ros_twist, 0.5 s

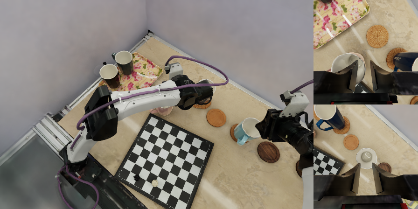R 518 -177 190, 53 48 -70, 67 -74 0, 34. L 451 165 105, 41 57 -71, 82 -57 2, 34. Camera 142 -1 762, 32 27 -91, 62 -78 -1

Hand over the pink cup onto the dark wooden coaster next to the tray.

right_twist: {linear: {x: -0.028, y: 0.118, z: -0.012}, angular: {x: 0.02, y: -0.04, z: -0.10}}
right_gripper: {position: 0.035}
left_twist: {linear: {x: 0.003, y: 0.000, z: 0.074}, angular: {x: -0.01, y: -0.01, z: -0.01}}
left_gripper: {position: 0.034}
